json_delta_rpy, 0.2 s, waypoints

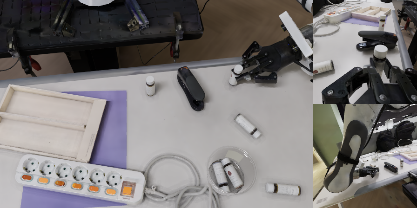R 332 363 54, 17 -93 -34, -98 -17 0, 23. Camera 763 73 788, -45 6 -89, 14 99 0

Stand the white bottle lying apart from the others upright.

{"arm": {"position": {"x": -2.5, "y": 0.2, "z": 3.0}, "rotation": {"roll": -0.1, "pitch": 0.2, "yaw": -0.1}, "grip": 0.00}}
